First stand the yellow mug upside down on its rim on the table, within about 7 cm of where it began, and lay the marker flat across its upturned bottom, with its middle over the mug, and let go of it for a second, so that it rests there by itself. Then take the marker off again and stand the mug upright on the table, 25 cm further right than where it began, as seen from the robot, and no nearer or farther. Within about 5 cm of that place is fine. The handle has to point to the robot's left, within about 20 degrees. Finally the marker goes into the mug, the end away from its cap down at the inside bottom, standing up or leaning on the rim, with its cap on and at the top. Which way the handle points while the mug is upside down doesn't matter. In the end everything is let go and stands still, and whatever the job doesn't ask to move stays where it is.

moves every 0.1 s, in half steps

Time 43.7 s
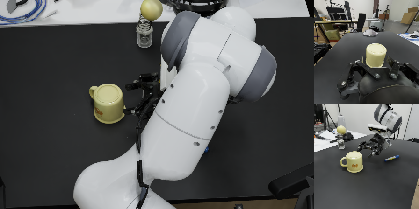C552 R473793481405530502502501600089e528672412

R483530523504500524500
R478512522504498516500
R472502519503498512500
R466500514502498508500
R464504513502498508500
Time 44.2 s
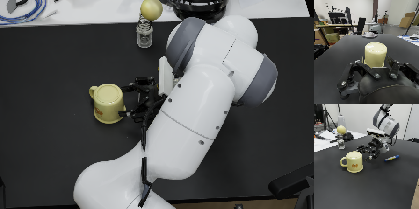C552 R469796482403525502502501600089e530678414

R463508511501498506500
R471512509
R477514507
R487514507
R492512508
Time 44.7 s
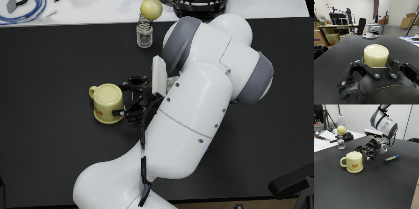C552 R464796483403524501501501600089e528679416

R496512507
R496512507
R496512507
R496512507
R496512507501500504460
R497508507501500504460
R499506504500500502460
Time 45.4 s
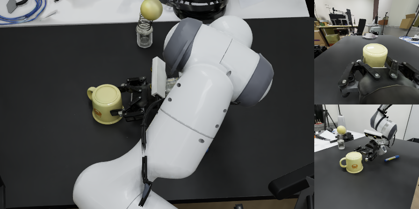C552 R464797483403523501502500600081e529680416

R500504502500500500460
R502504501500500500460
R502504501500500500460
R502504501
R502504501
R502504501
R502504501
R502494501500502498490
R502484501501504494490
R505460503505508486490
R509436502509510479490
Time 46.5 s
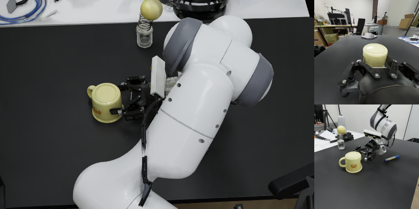C552 R463797484403523503503500600081e529680416

R526414498530506472490
R541396490550498468490
R565400487582484466490
R580412483607472466490
R592428482624464468490
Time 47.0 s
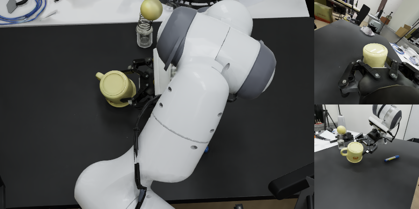C552 R473786489409538513493454589081e527665407

R597444483634458468490
R598454487638452467490
R594462490636450466490
R565466489598462473490
R566472491599460468490e508476465
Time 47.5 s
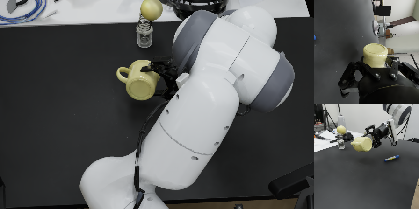C552 R490782490411540523467410530081e532662400

R569478496610456462490
R580484499620452453490
R566484499592464462490
R574488501597464458490
R575494503603460457490
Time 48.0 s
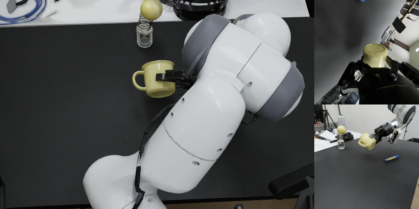C552 R504782491416544532446427458081e537662396

R558494503582466466490
R567498505592464462490
R565508507594464463490
R568516511597462460490
R555526507577470469490
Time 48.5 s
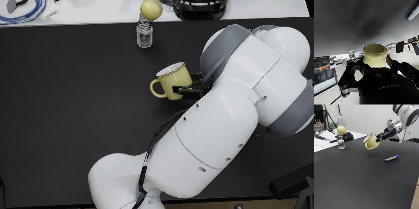C552 R516786492420543541447479418081e544666392

R541532509558478478490
R522526507536484487490
R508518506521488493490
R501502506511492495490
R501490504505494497490
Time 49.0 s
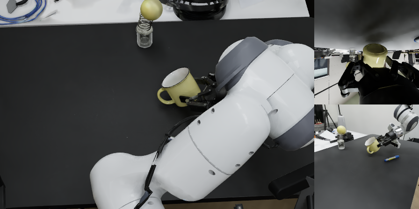C552 R520793493420540544451498413081e550674392

R502482501503494497490
R502480500503494497490
R501480498503494497490
R501482496503494497490
R501482496
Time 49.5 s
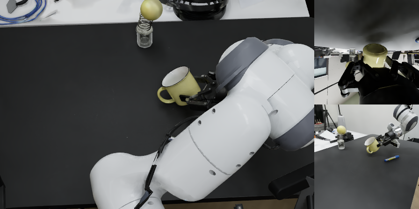C552 R520793494420541544452500412081e550674392

R503484493
R503486493
R500488492
R498490492
R494494493
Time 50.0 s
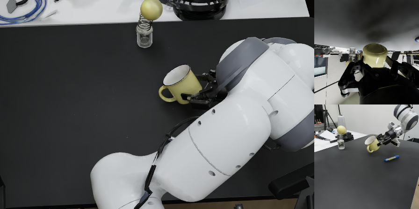C552 R521791494420541544453501412081e550674392

R494498493
R494500493
R497500495
hold
hold
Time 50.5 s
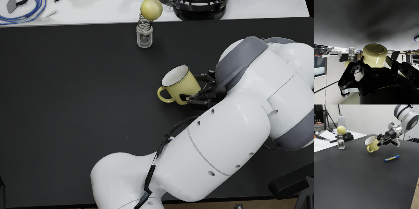C552 R520791493419541543453500412081e550673391

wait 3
R500504500
R500506500
R500510502
R500516502
R500522502
R499528504
R499534506500500498490
R497540507
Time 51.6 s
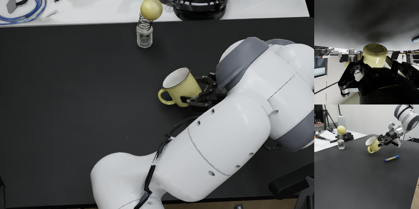C552 R520792492419541543453499412081e550673391

R500546508
R502552510
R509556510499500494490
R513560513499500494490
R516560515500500492490e521550509
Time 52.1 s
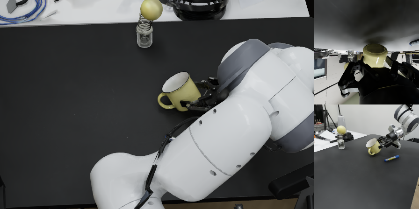C552 R520795490419541542454499411081e551675392

R519568512498500492490e523554509
R525576509498502492490
R528580506497504495490
R531578503497504495490
R531576503497504495490
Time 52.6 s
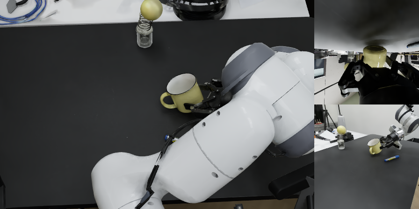C552 R523797489419541542454500411080e552677391

R531566503497504497490
R528554504
R522542505500502498490
R518530506e521534495
R514524509500502500490e519532493
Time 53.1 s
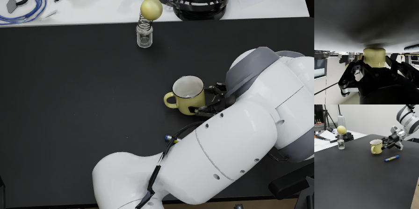C552 R527799488419542542454500411079e554679390

R511518510
R507518513
R504518516
R502518516
R502518516
R502518516
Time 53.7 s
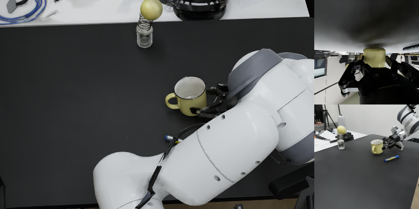C552 R528799487419542542454500411079e555679389

R502518516
R502518516
R503518514
R504516509
R503514505
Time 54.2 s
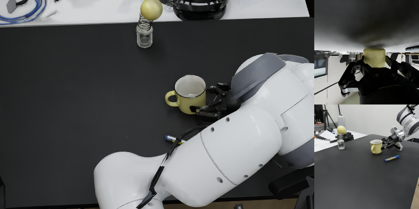C552 R527799489419540543453500412079e556681388

R502512501
R502510500
R500506498
R498502499
R498502499
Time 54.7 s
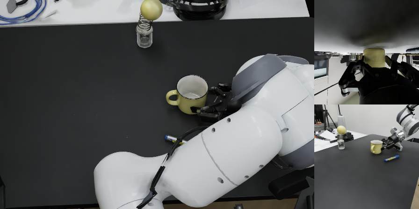C552 R528801489420541543452500412078e556682389

R498502499500498500514
R497502497500498500511
R497502497500498500511
R498500499500500500505
R501496498
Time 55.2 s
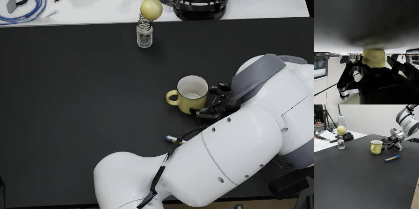C552 R527802489420541543453500412089e556683389

R503494497
R503494497
R503494497
R504492499
R502492500
R502492500
R505490497
R509486494
R520478487
